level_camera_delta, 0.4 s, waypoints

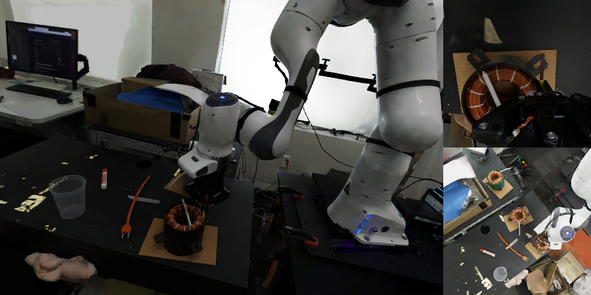R 24 452 498, 1 99 10, 100 0 -7, 6. Camera 572, 7 44 90, 99 -16 0

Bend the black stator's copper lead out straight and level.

R513498497499545499494
